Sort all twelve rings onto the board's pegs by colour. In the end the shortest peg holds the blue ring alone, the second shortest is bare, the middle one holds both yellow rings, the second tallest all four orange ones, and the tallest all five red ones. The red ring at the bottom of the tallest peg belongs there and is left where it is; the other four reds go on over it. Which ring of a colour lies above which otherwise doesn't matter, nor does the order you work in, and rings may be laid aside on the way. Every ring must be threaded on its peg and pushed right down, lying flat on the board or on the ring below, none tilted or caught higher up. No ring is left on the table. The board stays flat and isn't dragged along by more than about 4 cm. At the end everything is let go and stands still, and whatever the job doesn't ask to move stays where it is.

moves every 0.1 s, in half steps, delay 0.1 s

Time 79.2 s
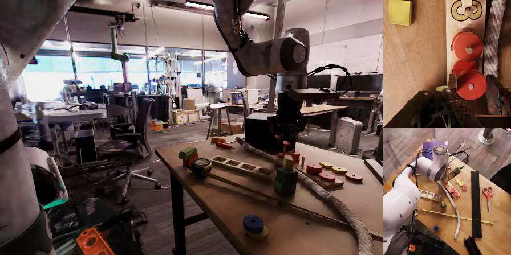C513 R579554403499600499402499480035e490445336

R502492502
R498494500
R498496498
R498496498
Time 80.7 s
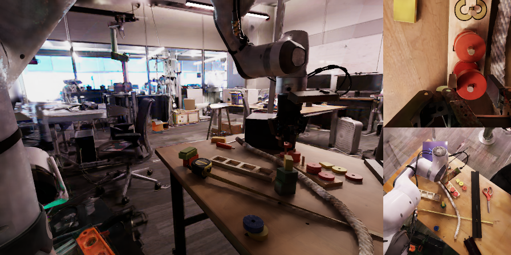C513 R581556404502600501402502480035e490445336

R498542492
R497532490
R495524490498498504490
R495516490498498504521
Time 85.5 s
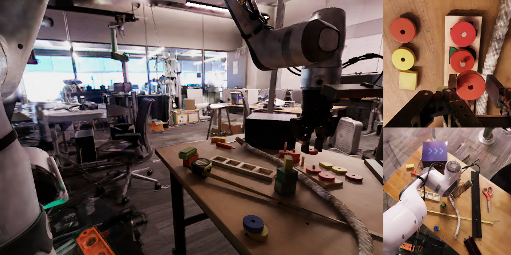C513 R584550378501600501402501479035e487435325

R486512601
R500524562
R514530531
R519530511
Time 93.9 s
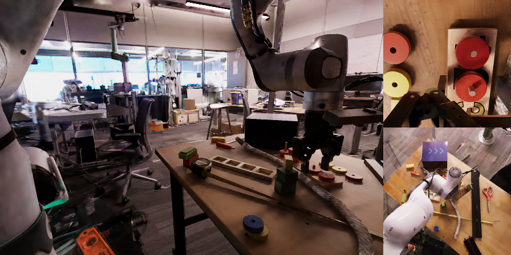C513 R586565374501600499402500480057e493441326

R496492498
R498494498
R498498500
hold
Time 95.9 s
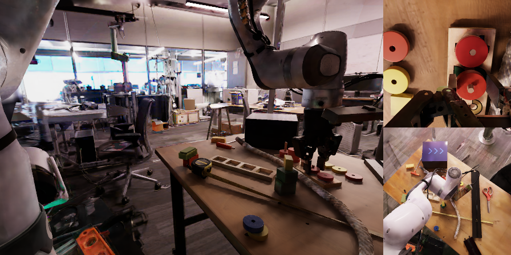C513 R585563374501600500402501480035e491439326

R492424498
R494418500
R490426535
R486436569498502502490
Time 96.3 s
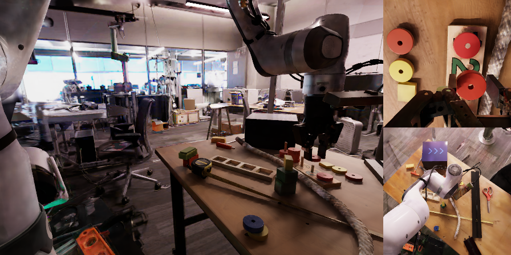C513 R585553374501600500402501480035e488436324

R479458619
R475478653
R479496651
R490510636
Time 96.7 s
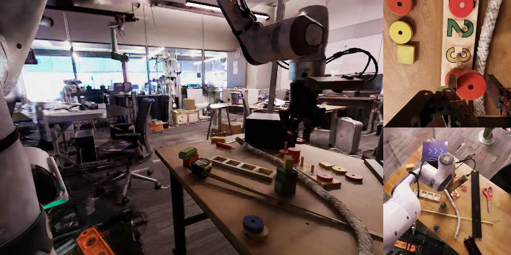C513 R579545389501600501402501480035e485435328

R507524585
R522532543
R527530514
R526524504
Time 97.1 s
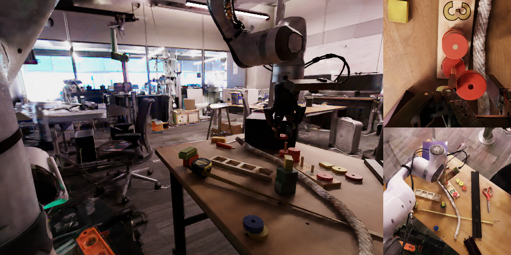C513 R576547403501600501402501480035e486439334

R524514501
R522508503
R520506503
R520506503
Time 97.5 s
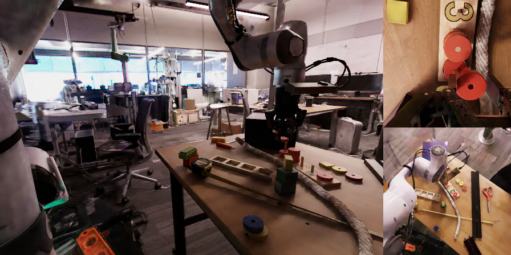C513 R577549403500600501402500480035e487441334

R520504503
R516502505
R512498507
R504496504
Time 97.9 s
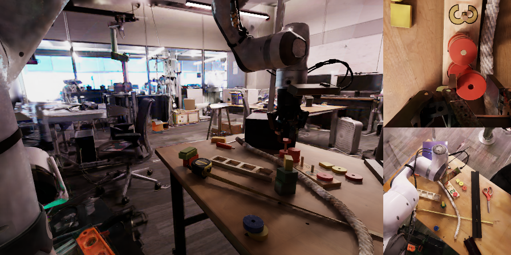C513 R579550403500600499402500481035e489443335

R500494502
R496496500
R496498500
R496498498
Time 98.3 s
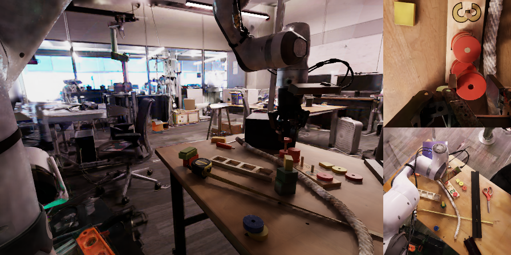C513 R579550403500600499402500481035e489443335

R496498498
R496498496
R496498496
R496498496
R496498496
R496498496
R498500498
R500502500
R500504500
R500506500
R500508500
R500510500
R502510502
R504512502
R504512504
R506516504
R506514504
R506514504
R506510504
R506510504
R506510504
R506510504
R506510504
R506510504
R506510504
R506510504
R506510504
R506510504
R506510504
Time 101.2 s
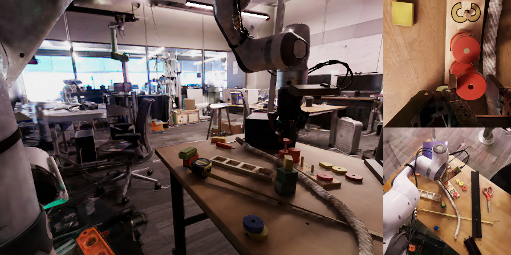C513 R580551403500600499402500481035e490444335

R506510504
R504510502
R502510502
hold
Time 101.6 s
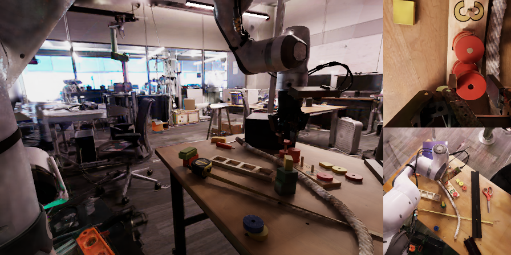C513 R580553404500600499402500481035e490445336

R502480500
R500470500
R498472498
R492480494
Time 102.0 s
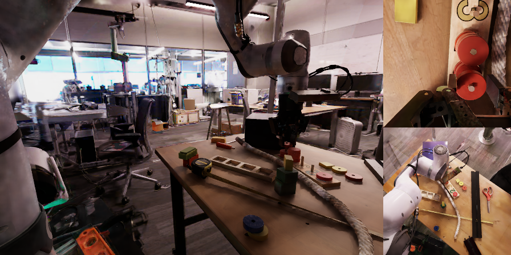C513 R582554405501600500402501481035e491446336

R488486491
R486492491
R488498491
R490502493
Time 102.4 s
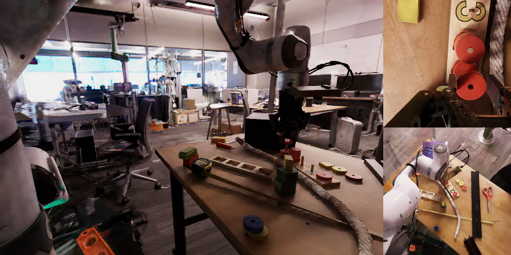C513 R581552405501600500402501481035e491445336

R492506494
R494504496
R496502498
hold
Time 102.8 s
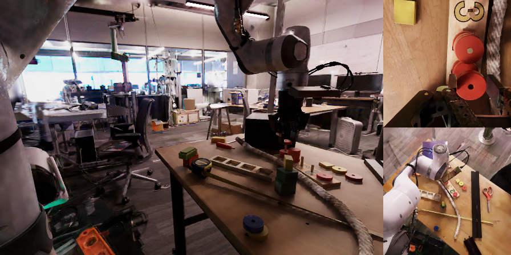C513 R580552404500600499402500481035e490445336

hold
hold
hold
hold
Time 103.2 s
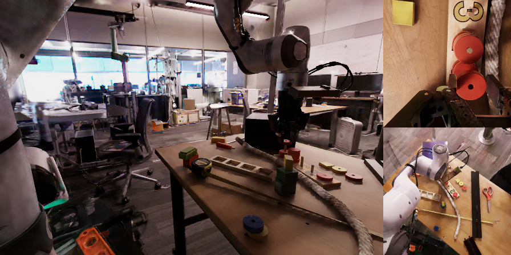C513 R580552404500600499402499481035e490445336

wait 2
R506504504502500496490
R508506506504500496490
R508514504
R506520502
R508526502
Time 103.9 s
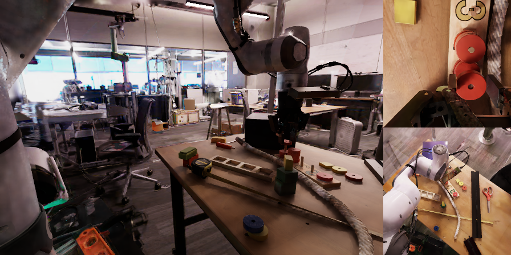C513 R580553404501600500402501481035e490445336

R510532503
R512536503
R514538505
R512534503
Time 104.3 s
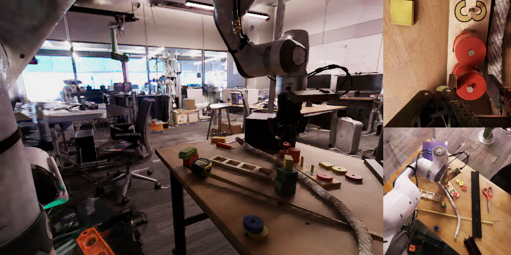C513 R580555404501600500402501481035e490445336

R508528500500500502490
R508518500500500502521
R508512502500500500521
R504498492500500502530
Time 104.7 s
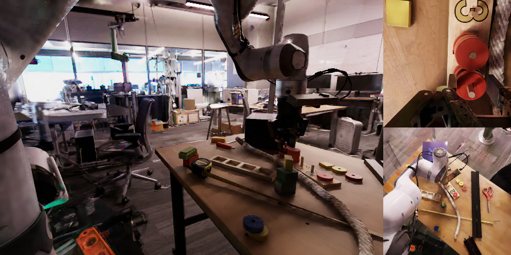C513 R580557403501600500402501481044e491446336

R501484484498500504521
R517480445500500500512
R531476408504500496500
R534480362
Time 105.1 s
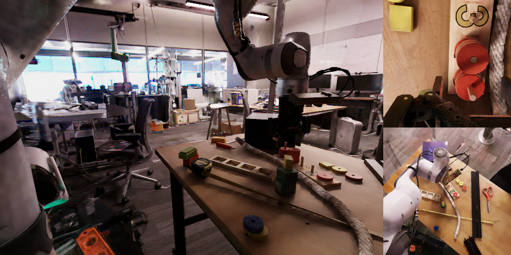C513 R581556400501600499402501482065e491444335

R532488332
R520496323504502500500
R512500328
R501526384504504500500
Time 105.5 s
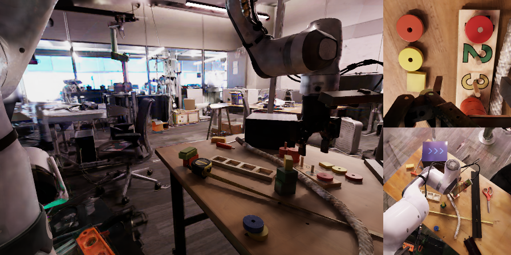C513 R588555376503600499402503483065e490439326

R494550436506504500500
R485558481506502504491
R482558503504500506491
R491540512504500504494
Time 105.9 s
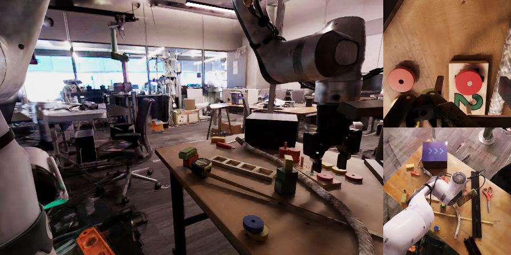C513 R587560362502600498401502484059e490436321

R501526516
R507514516
R509510517506500500500
R511508515506500500500
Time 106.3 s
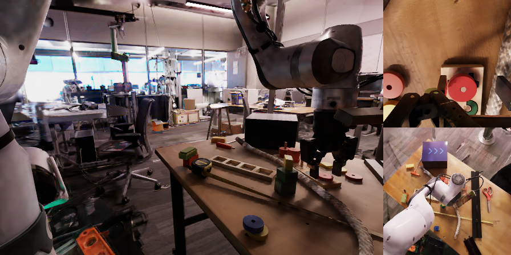C513 R585563362501600498401500484057e491437322

R509510513
R509508511
R510506509
R508502506
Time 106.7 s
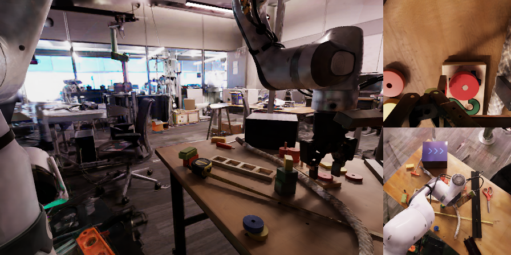C513 R586564363501600500401501484057e491437322

R506500504
R504498502
hold
hold
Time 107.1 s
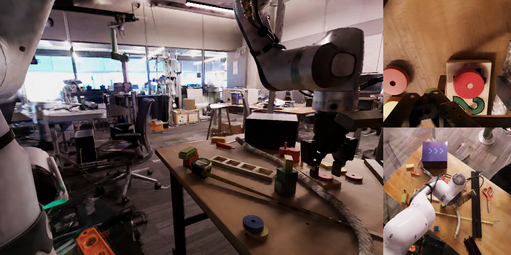C513 R587564364501600500401501484057e492438322

R498498496
R496500496
R496500496
R496500498
R496500498
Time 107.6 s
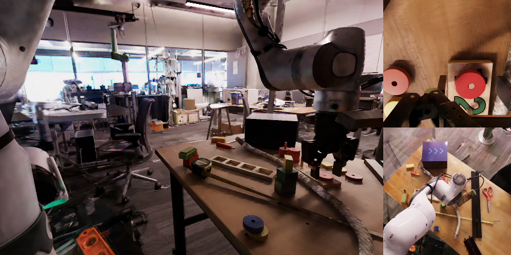C513 R587564364501600500401501484057e492438322

R496500500
R496500500
hold
hold
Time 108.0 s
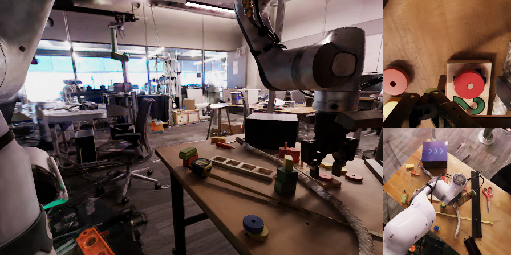C513 R587564364501600500401501484057e492438322

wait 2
R500498500500500500470
R500500500500500498470
R500500500500500498473
R500500500500500498483
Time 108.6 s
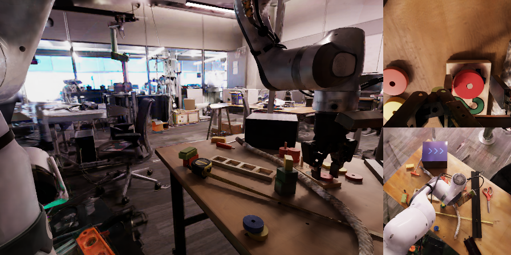C513 R587564364501600500401501484040e492438322

R500500500500500498491
R500500500500500498492
R500500500500500498492
hold
R496486500500500500490
R492474498498500504490
R492454498
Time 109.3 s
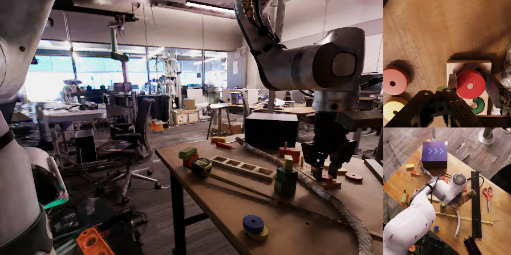C513 R587564364501600500401501484035e492438322

R490436497
R494422498
R494416498
R490422529498500502490
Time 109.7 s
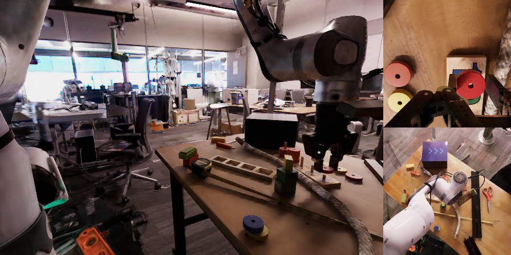C513 R586557364500600500401500484035e490436321

R485428559
R478450607498500500490
R472470641
R471486659
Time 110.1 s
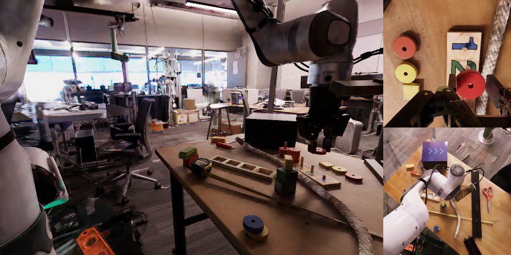C513 R584548373501600502401501483035e487434323

R474498663
R486510637494502500490
R497518612494502500490
R510524565494504500490
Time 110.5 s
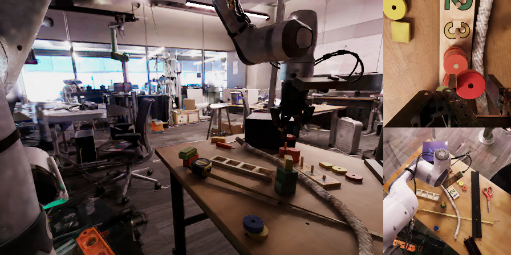C513 R577546398500600503402501482035e486437330

R518526529492504500490
R520522505492504500490
R518518497492504500490
R516510495494504500490
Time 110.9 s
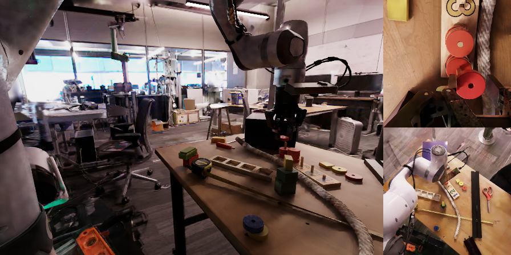C513 R577549404500600503402501482035e487440334

R514506495494504500490
R514502495494504500490
R512502495494504500490
R512502495494502500490
R512504495494502500490
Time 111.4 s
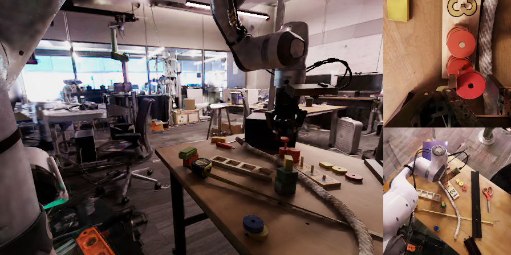C513 R578550404500600503402501482035e488441334

R510504495494502500490
R508504496
R506502498
hold
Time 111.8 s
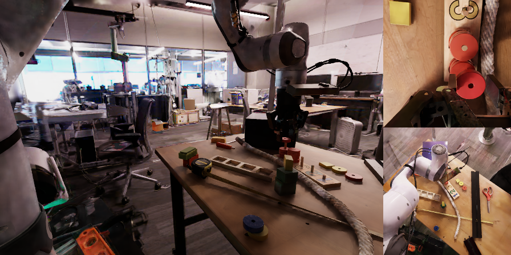C513 R579550404500600500401500483035e489442335

hold
hold
hold
hold
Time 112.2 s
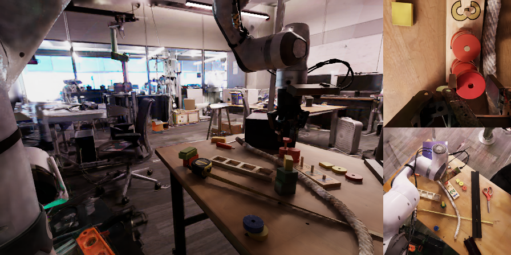C513 R579550404500600500401500484035e489443335

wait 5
R498500500
R498502500
R498504500
R500506500
R500508500
R500510500
R502510500
R502512502
R504512502
R504512504
R506512504
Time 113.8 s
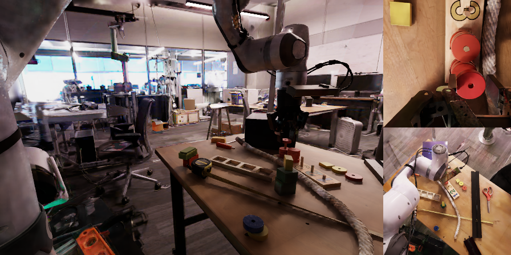C513 R579551404500600499401500483035e489443335

R506510504
R506510504
R506510504
R506510504
R506510504
R506510504
R506510504
R504510502
R504510502
R502510502
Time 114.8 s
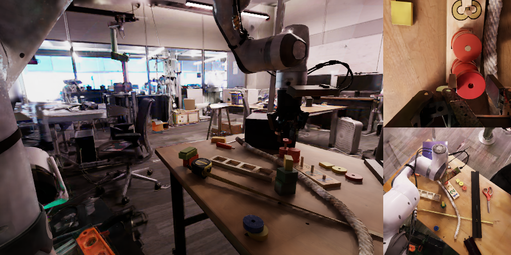C513 R579551404500600500401500483035e490444335

R502510502
R502508500
hold
R502484502
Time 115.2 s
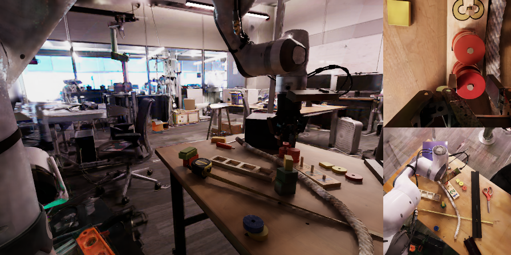C513 R580555404500600499401500483035e490445336

R500478502
R498482500
R494486496
R490490493
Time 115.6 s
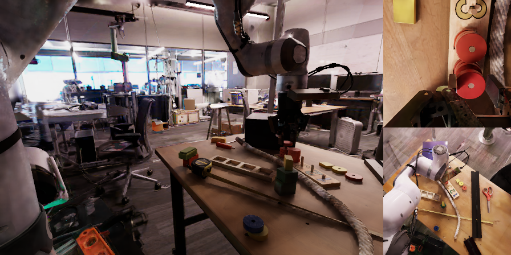C513 R581554405501600500401501483035e491445336

R490494493
R490496493
R488500493
R490502493
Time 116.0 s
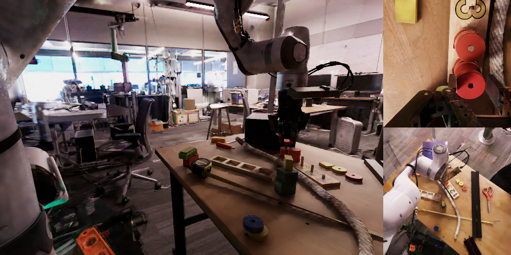C513 R581552405501600500401501483035e490445336

R492502494
R494502496
R496500498
hold
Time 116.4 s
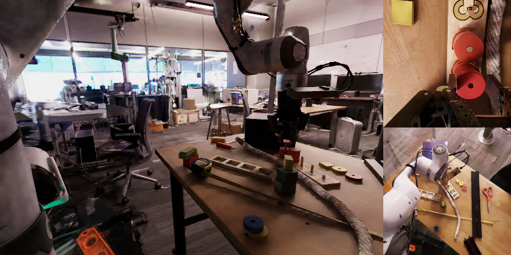C513 R580553404500600500401500483035e490444336

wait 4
R504504504502500498490
R508506504
R510512505
R512520505
R514526505
R516532505
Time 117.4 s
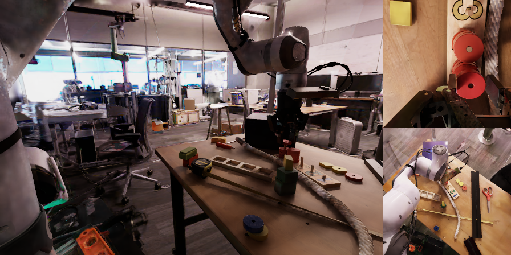C513 R579553404500600499401500483035e490444336

R516532505
R512530503
R514522505502500498521
R514516505502500498521
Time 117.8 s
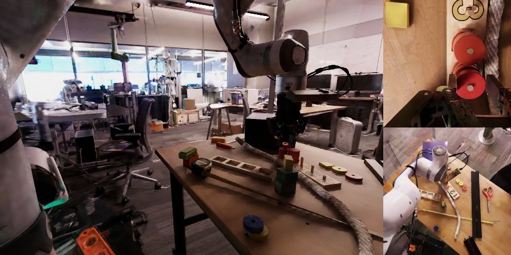C513 R579555403500600499401500484035e490445336

R510500503500500500530
R506486500500500502521
R525472483500500502512
R546456467
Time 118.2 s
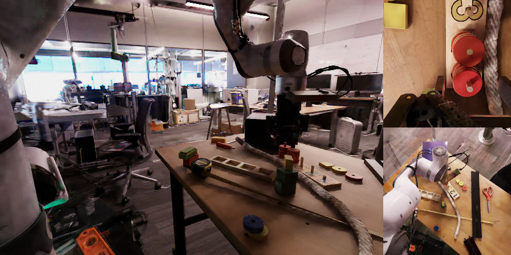C513 R579555403499600499401499484064e490445335

R586462435
R620474409
R641496392
R651514391
